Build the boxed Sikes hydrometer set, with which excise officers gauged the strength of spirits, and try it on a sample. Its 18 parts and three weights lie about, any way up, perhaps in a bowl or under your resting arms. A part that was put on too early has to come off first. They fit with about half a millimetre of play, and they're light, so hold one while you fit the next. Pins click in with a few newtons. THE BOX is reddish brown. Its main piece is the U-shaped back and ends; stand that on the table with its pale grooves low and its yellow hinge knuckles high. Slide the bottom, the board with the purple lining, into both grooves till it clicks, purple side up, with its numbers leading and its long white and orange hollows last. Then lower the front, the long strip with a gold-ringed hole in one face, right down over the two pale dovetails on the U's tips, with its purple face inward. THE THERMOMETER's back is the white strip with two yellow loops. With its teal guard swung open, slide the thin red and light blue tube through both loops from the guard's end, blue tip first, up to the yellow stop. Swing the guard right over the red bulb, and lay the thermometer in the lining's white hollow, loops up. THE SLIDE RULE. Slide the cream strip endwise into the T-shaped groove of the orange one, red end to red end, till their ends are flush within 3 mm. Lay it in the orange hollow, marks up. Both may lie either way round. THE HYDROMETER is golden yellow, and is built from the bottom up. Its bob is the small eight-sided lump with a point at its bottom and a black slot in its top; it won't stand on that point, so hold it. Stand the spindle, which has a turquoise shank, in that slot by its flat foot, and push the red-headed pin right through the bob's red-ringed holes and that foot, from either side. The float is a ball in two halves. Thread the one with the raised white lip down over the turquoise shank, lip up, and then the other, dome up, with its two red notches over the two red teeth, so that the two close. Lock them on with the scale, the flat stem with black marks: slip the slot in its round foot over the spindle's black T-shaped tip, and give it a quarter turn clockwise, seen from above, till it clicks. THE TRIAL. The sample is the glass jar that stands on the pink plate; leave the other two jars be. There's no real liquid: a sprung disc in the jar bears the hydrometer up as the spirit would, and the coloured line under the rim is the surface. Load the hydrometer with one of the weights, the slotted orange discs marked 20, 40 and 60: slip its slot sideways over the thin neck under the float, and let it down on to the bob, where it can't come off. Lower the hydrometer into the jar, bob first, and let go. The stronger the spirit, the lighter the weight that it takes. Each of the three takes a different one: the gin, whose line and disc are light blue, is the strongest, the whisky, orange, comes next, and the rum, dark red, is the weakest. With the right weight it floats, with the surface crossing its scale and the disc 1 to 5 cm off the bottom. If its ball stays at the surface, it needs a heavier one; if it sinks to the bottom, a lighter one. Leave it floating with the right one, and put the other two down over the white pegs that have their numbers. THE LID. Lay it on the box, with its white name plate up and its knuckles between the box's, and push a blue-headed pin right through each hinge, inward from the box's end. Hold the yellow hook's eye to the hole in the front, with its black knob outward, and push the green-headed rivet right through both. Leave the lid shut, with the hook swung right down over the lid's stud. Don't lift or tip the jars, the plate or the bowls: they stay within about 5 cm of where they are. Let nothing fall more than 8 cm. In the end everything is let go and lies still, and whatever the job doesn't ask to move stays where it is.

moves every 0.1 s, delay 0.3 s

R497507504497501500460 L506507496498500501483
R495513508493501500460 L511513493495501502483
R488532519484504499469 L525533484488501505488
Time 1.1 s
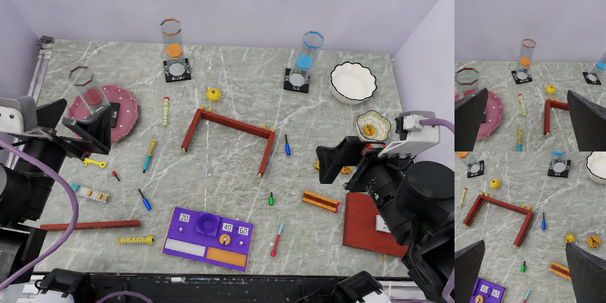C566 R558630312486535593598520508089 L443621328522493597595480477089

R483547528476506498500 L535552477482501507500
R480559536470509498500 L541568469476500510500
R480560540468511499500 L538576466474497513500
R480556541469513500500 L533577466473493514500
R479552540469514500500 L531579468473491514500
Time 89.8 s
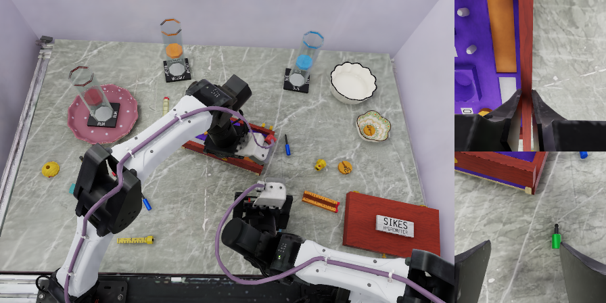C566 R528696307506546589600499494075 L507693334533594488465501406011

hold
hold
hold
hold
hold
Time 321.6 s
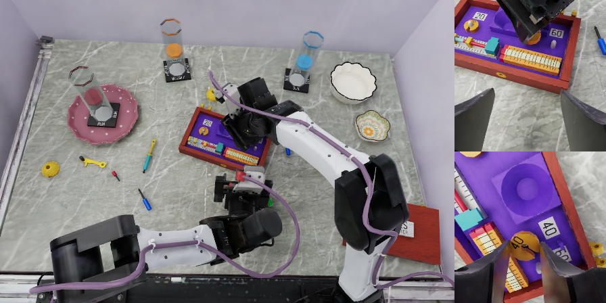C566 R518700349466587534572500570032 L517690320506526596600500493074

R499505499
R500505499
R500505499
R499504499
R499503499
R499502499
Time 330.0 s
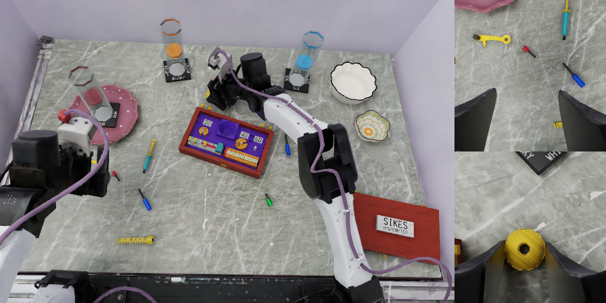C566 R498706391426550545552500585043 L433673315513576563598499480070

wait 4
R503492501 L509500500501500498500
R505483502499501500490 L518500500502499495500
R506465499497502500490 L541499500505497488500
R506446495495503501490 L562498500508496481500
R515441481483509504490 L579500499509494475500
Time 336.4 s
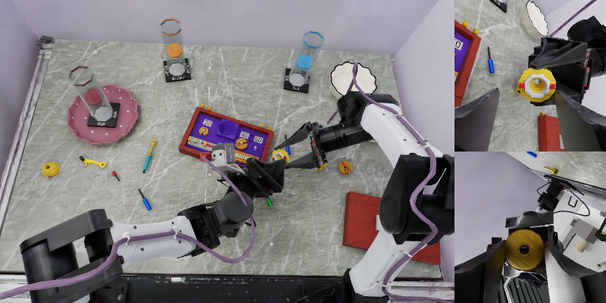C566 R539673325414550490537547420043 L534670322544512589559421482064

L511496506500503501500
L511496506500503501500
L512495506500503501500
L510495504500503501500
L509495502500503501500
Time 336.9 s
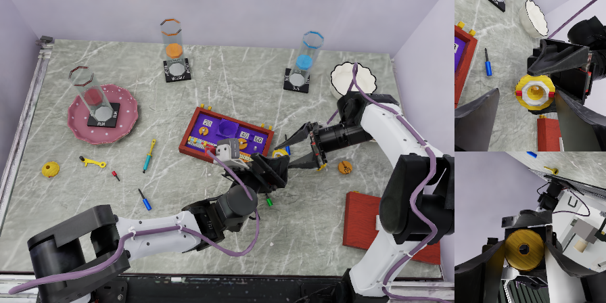C566 R539673325414550490537547420043 L536671325544513589559421482064

L508494500500503501500
L508494500501503501500
L508494500501503501465
L508493500501503501465
L506495500501502501474
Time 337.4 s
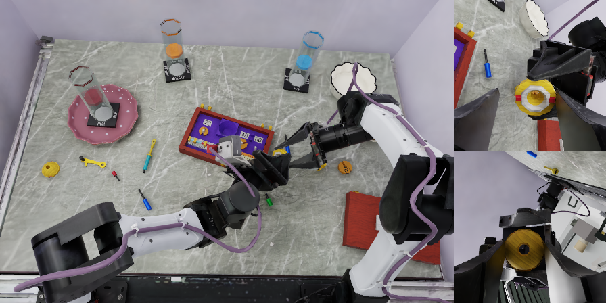C566 R539673325414550490537547420043 L536671326545513588559421482064

L502499500500501502486
L502499500500500502486
L501499500500500502486
L501500500
hold
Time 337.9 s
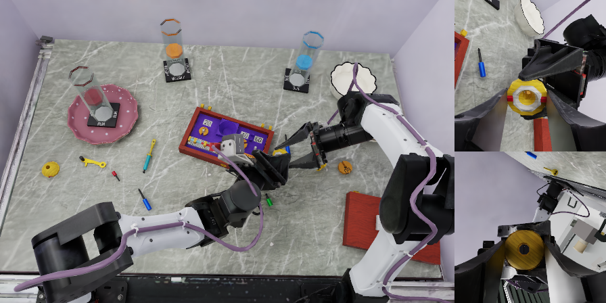C566 R539674325414550490537547420043 L538670326547513587558421481043

hold
hold
R500499499500500500514
R500499499500500500514
R500499499500500500513
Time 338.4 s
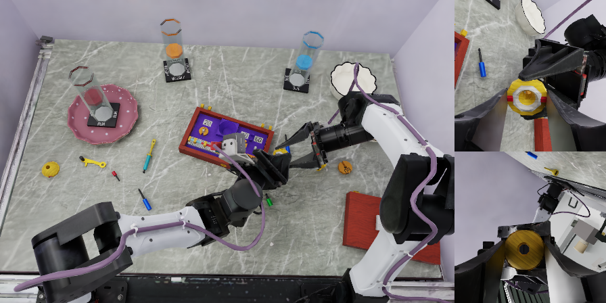C566 R539674325414550490536547420043 L538670326547513587559421481043

hold
hold
hold
hold
hold
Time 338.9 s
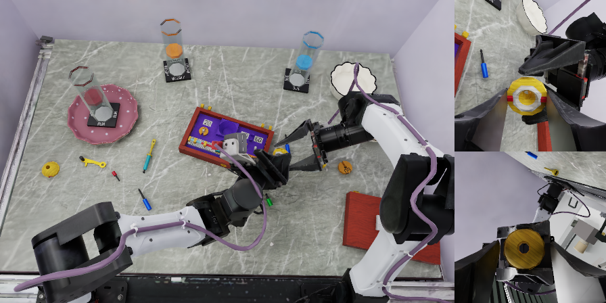C566 R539674325414550490536547420056 L538670326547514587561423480043

hold
R507496501
R514492502
R529494506502499492500 L492502498497500502490
R542498510504498485500 L484505497495501506490
R551518513506496469500 L462514491488502517490
R555537513507494457500 L441519486482502525490
R556551513507493447500 L421524481475502534490
R558556516509493442500 L412533477471503539490
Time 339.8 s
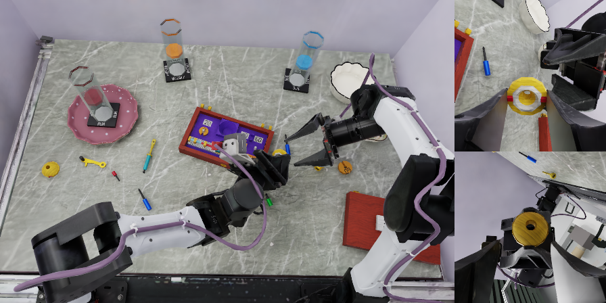C566 R549671329420559494541547422056 L537672325547519586563425482043

R557553520510494444500 L406548471467504546490
R555546524512494447500 L402556467464505549490
R546535523511497458500 L402553465464506550490
R539527520510498466500 L402544463465507548490
R529520514507500476500 L419541467471507539490
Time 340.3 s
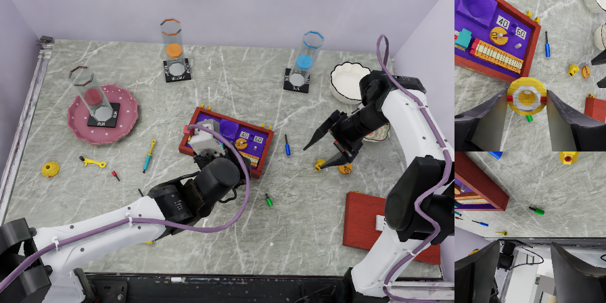C566 R566687331468594493569518430056 L509679323531558575588452500043

R522515510506500482500 L437540471477507530490
R515509509505501488500 L460541478485506520490
R510506507504501491500 L475542483490505514490
R507504507504501494500 L482536486493504510490
R505503506503501495500 L488526492496503506490
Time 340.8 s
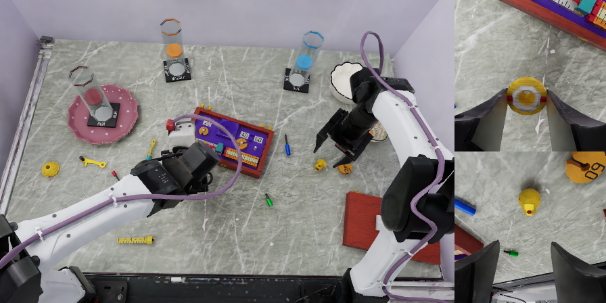C566 R575693334494600497574502433056 L484692317504584554600492505043

R504503505503501496500 L493514497499503503490
R504503505503501496500 L493508498500503502490
R503502504502501497500 L492506497499502503490
R502501503502500498500 L491506496498502504490
R501499502 L491505495498502504490
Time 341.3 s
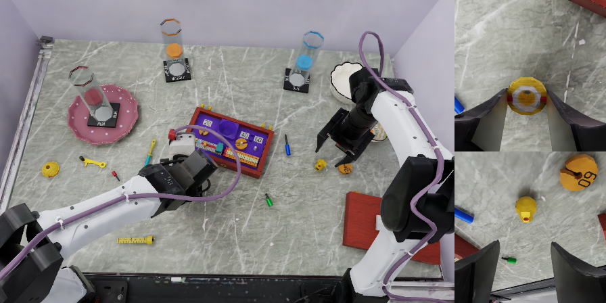C566 R576694334497600498574501432056 L482701315501586551600497503043

L490506495498502504490
L491505495498501504490
L492504496499501503490
R499498499 L495501498
L496501498
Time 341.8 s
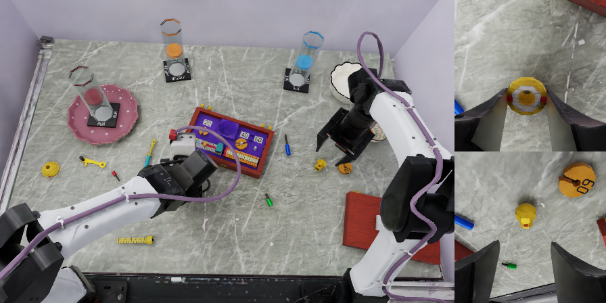C566 R577695335499600499573500432056 L481702314500587550600499502043

L498499500
L499498501
L500498501
L500498501
L500498500
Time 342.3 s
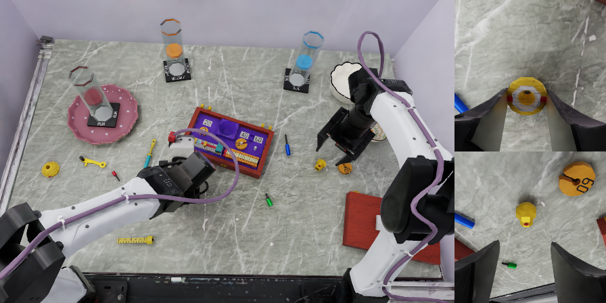C566 R577694335499600500573500432056 L480702314499587550600501501043

L500498501
L500498501
L500498500
L500498501
L500498501
L500498501
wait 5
L500503501499500500490
L500505501
L500508502498500500490
L500511502
L500510501
L501510501
L502510500
L502510500
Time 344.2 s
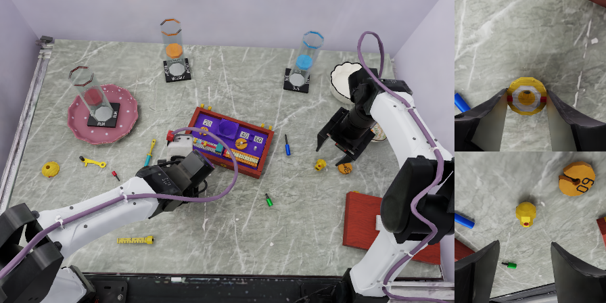C566 R577694335499600500573500432056 L479702314498587550600501502043

L502510500
L502510500
L502509499
L502506498
L502503498
L501501499
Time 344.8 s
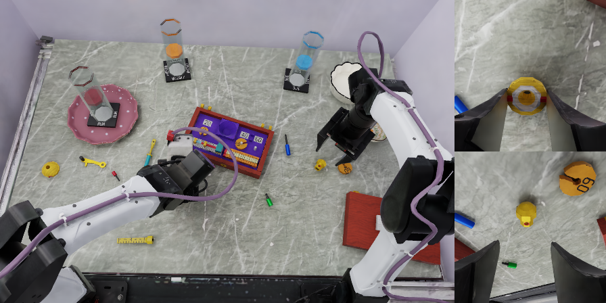C566 R577694335499600500573501432056 L479704315498587549600501502043

hold
hold
hold
hold
L499501499499500501514
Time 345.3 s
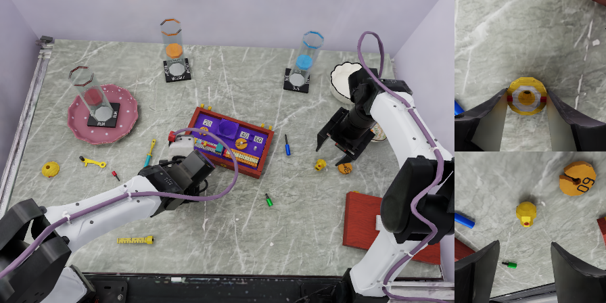C566 R577694335499600500573501432056 L480705315499587548600500501043

L499501499499500501514
L499500499499500501513
hold
L500489500
L500479500
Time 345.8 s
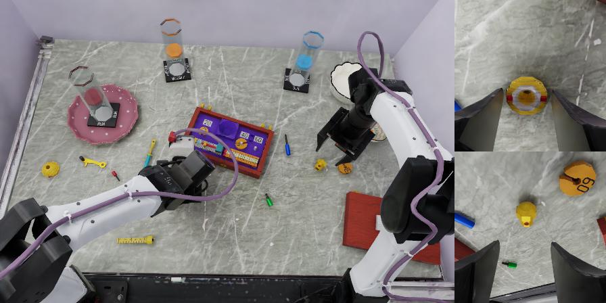C566 R577694335499600500573501432056 L479705314499588548600501501055

L499458500
L500439502
L475446508497489496500
L448463512493479494500
L419490513486469494500
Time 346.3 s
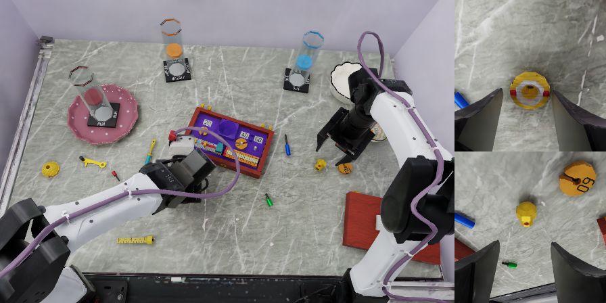C566 R577694335499600500573501432056 L479699314497589546600503501056

L409505512481466494500
L416509509481467492500
L424510509482469491500
L444508508485477492479
L461503509490483493479
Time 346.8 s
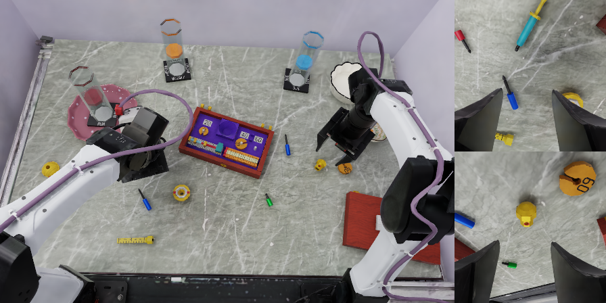C566 R577694335499600500573501432056 L451692324488594532592498539056

L480498505494491494484
L491495503496495495500
L498495501498498497500
L500495501
L501495501
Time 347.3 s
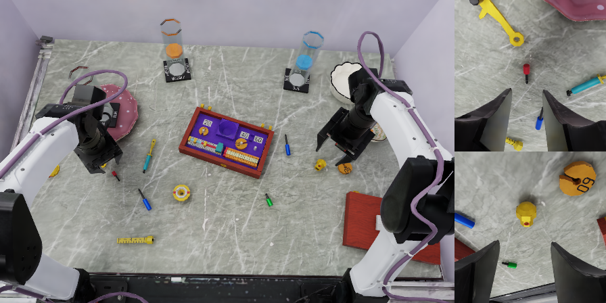C566 R577694335499600500573501432056 L433696328488598516578500562035

L502495501
L502495501
L502495501
L502495501
L501497501
hold
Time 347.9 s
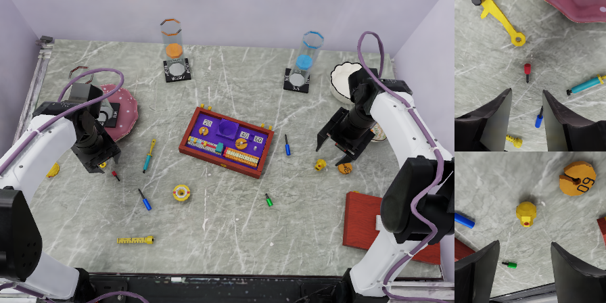C566 R577694335499600500574501432056 L432696328489598515578499563035

hold
hold
hold
hold
R500508501500499500490 L499507501500500500494
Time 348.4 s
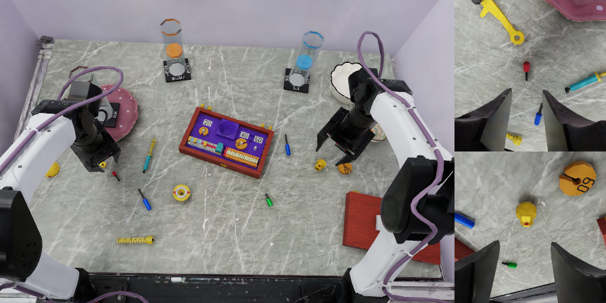C566 R577694335499600500574501432056 L432695328489598515578499563035

R500515501500498499490 L498515502500500500494
R500522501500498499493 L498522502500501500495
R500525504 L497526501
R501521506 L497523499
R501520507 L497521500
R501518507 L497518501
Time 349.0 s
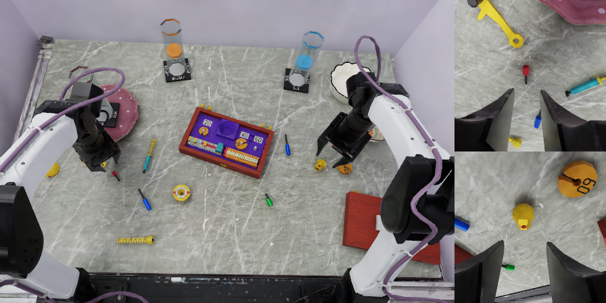C566 R576698334499600498574500433046 L433699329489599513578500562030

R501517506 L497518501
R501517505 L497518499
R501517504 L497517499
R501516504 L497516499
R501515504 L498514499
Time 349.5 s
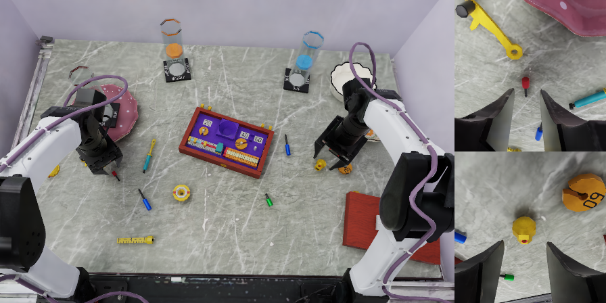C566 R576702334499600499574500433046 L432704329489599513578500562030

R501514504 L498514499
R501511504 L498511498
R501509503 L498510497
R501508503 L498508496
R501507503 L498507496
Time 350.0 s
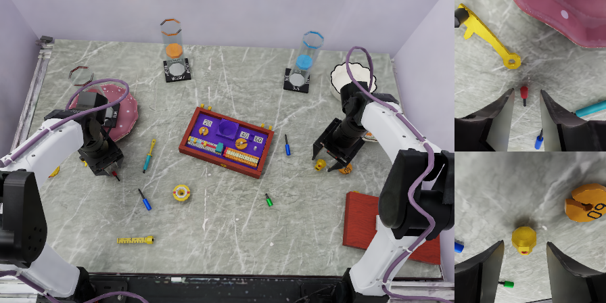C566 R576706334499600500574500433046 L432707330489598514578500562030

R501507502 L498507496
R501507502 L498507496
R501506502 L498506496
R502504501 L498503498
R502501501
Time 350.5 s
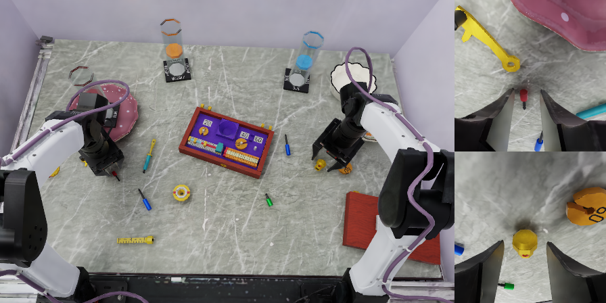C566 R576707335499600500574500433046 L432708329489598514578500562030

hold
hold
hold
hold
hold
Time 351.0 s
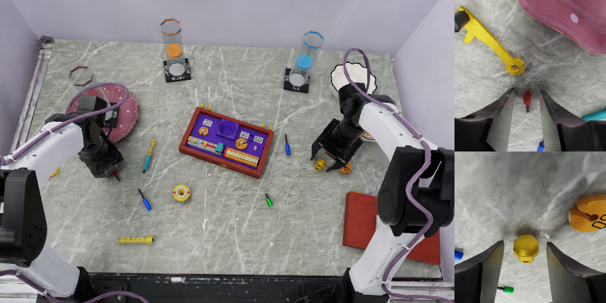C566 R576708335499600500575500434046 L431709329489598514578500562030

R500499500500499500465 L500500500499500500470
R500499500500499500465 L500500500499500500470
R500499500500500500474 L500500500499500500481
R500499500500500500487 L500499500500500500493
R500499500500500500487 L500499500500500500493
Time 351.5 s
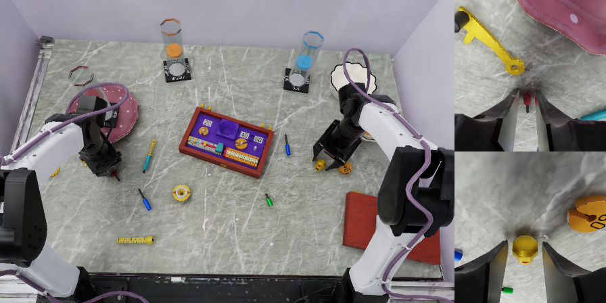C566 R577708335500600500575500434025 L431709329489598514578500562008

R500499500500500500487 L500500500499499500493
hold
hold
hold
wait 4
L500495500501496500492
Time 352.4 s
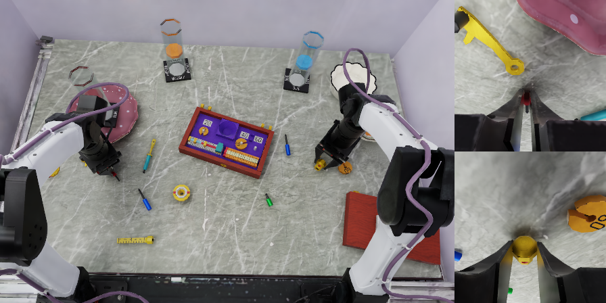C566 R577708335500600500575500434025 L431709329489599513578500562008

L500490499501492500492
R501494500500505500490 L499488497501480499492
R503488500500509500490 L498486495501469500492
R503488500500521500490 L496487493501456500492
R504487499501532500490 L495488491501448501493
R503488499502545500490 L494488491502443502492
R505489497502554500490 L494489490502442502492
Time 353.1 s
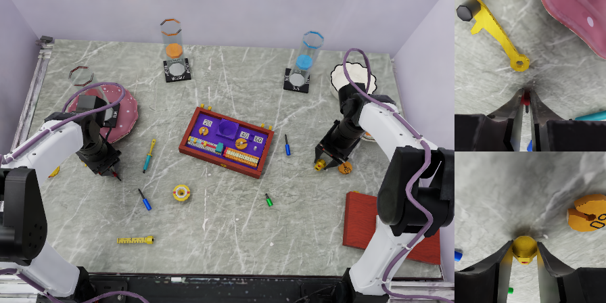C566 R576708335500600499573499431025 L432709327488599509563501578008

R504492496502552500490 L494492489501449502492
R503494499502546500490 L494494488500456502492
R502498502503535500490 L494500487499468503492
R502501503503527500490 L495503487499476503492
R503503504503519500490 L495505488499484503492
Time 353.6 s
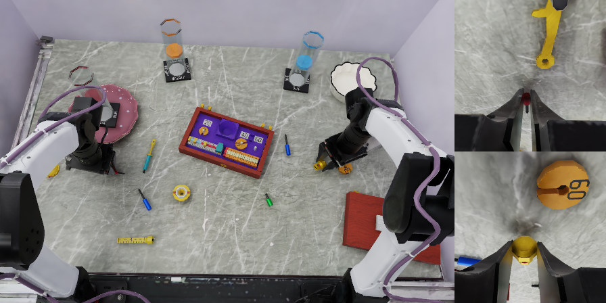C566 R577706332500600497531497405025 L431706327486599502508499600008

R503503505503513500490 L495505489499489503492
R503500505504509500490 L495503491499493503492
R503500504504507500490 L496501493500496503492
R503500504503506500490 L496501493500498502492
R503500505503505500490 L496501493
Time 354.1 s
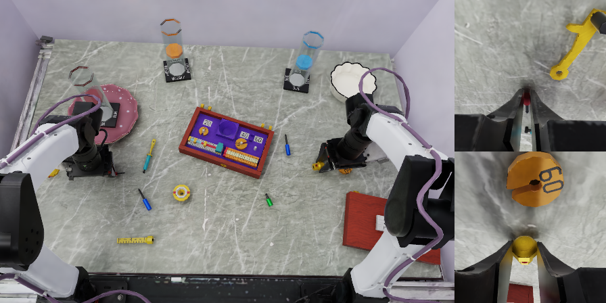C566 R577708332500600496512496401025 L431708325486599498488500599008

R503500504503504500490 L496501493
R503500505503504500490 L496500494
R503500504503504500490 L496499495
R503500504502503500490 L497498496
R502500503 L497498498
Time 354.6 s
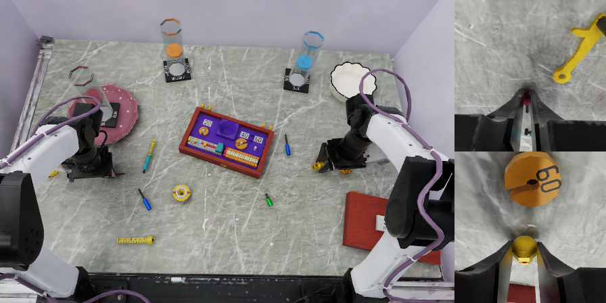C566 R577708332500600497509497400025 L431709325486599497486501599008

R501500502 L499498500
L500499500
L500499500
hold
hold
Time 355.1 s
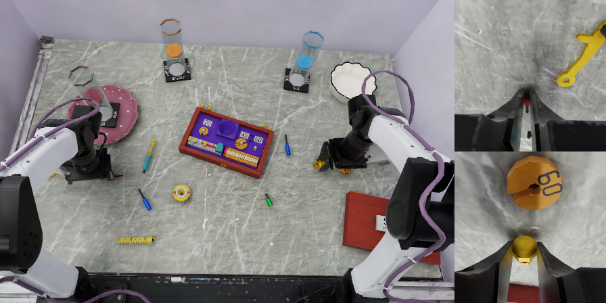C566 R578708333500600499506499400025 L430709324484599498486500599008

hold
hold
R500500499500499500514 L501500500500500500514
R500500499500499500514 L501500500499500500514
R500500499500499500512 L501500500500500500513
R500500497
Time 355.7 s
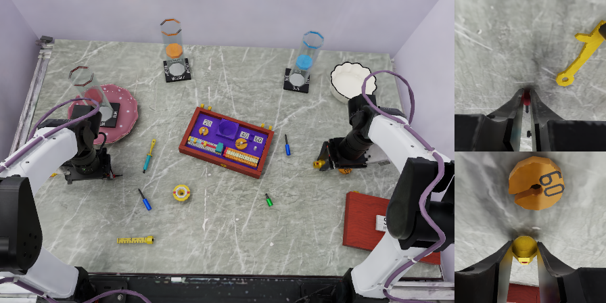C566 R578708333500600500506500400026 L430708324484599498486500599008

R500500496
R500500496
R500500496
R500500497
R500500498
R500491498 L501492500
R500482498 L502484500
R498471498499489500500 L505473502502509503500
R497461500500478500500 L508463506505516505500
R497464504502461500500 L514468511510531510500
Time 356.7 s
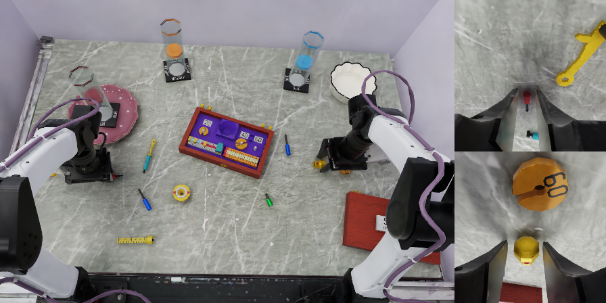C566 R578708333500600500507500400038 L430708323484599497485500599021

R496473502502449500500 L520477512513544514500
R496484497500440499500 L521488513515553517500
R495490497499435499500 L520495516516556519500
R494494498498433499514 L519497520518557520515
R495498499498432499514 L520494527520558520515
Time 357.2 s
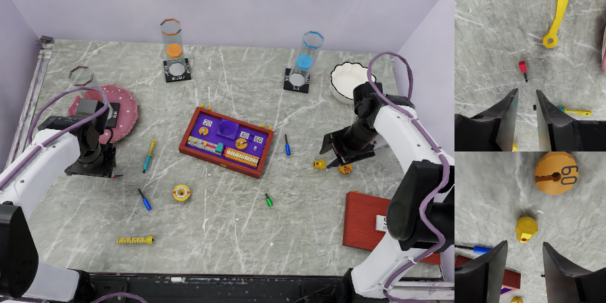C566 R578699334500600501544501410038 L436698325477596516518488598021

R496498499498431499510 L522492530522559520511
R496497500498431499500 L524489532523560520500
R496496503499431499500 L526488533524560520500
R496496504499431500500 L528486533525561520500
R496497504499431500500 L529485533525558518500
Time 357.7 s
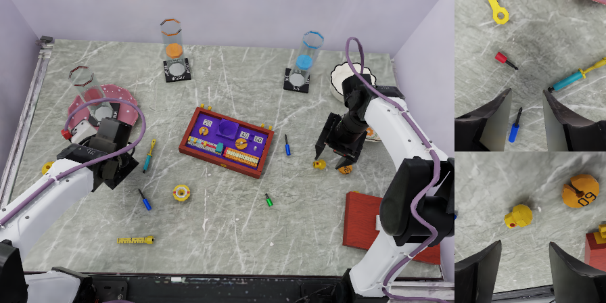C566 R576697333500600501594500467052 L443699326481586547576483562035

R496497504499431500500 L531484531524555516500
R495496505499431500500 L528483529521545512500
R495496505500431500500 L525482526518536509500
R495495503500431500500 L521483522515527505500
R495494501500431501500 L518485518513521503500
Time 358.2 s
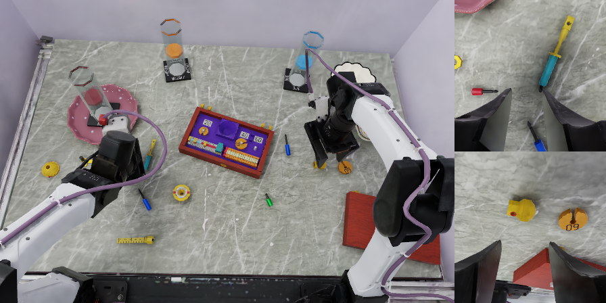C566 R576696332501600500590499544052 L449699331502574568600494504035

R494492503501434501500 L514489514510515502500
R492491506502437502500 L512490512508511500500
R492493506502449502500 L510490511507508499500
R492495505501460502500 L509490511507506499500
R492496505501471502500 L509491511507506499500
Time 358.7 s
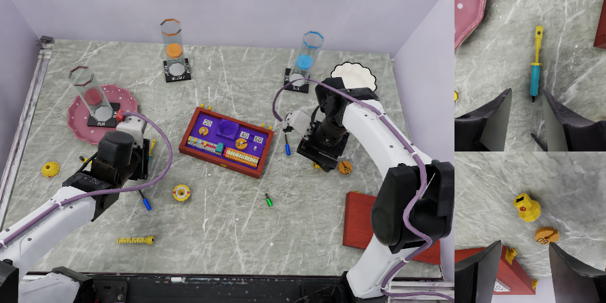C566 R576696332502600498534501594052 L452697334512569572599500483035

R492496504501479502500 L508491510506504499500
R491496503502486502500 L506494507505503499500
R492496503502491502500 L504497504503502499500
R492496503502495503500 L503499502
R492496503502497503500
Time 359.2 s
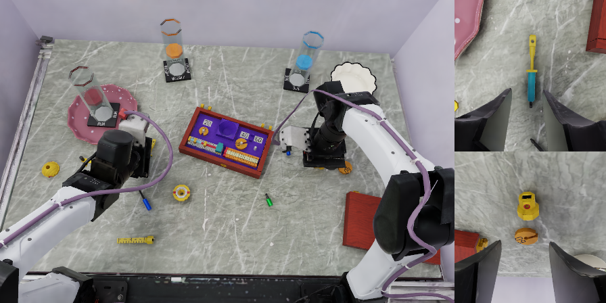C566 R576695332502600498499502600052 L454695336516565574598500479035

R492496502502498503500
R492496502502498502500 L500502498
R493497502502499502500 L500502498
R495499501 L499502498
R497501500 L499502499
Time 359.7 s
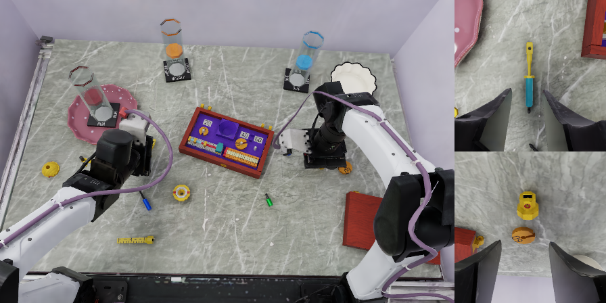C566 R575695332502600499495501600052 L455694337518563575597500477035

L499502499
L499502499
L499501499
L499502499
L499502499
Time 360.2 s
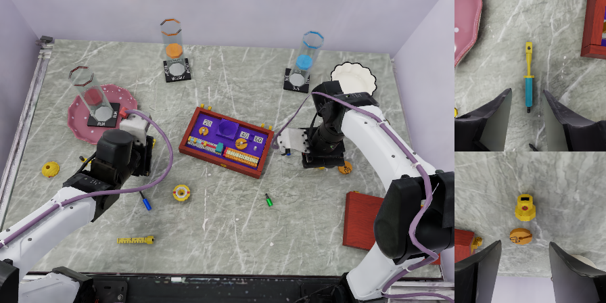C566 R574694333501600500494500600052 L455694336518563575597500477035

L499501499
hold
L499502499
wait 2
R502502500499500505494 L499504500495499501494
R503505500499500510494 L498506501490499501494
R503509501499499514500 L499509503486498502495
R503512501499499516500 L502506507486499502500
R500515502500498512500 L503506508491499501500
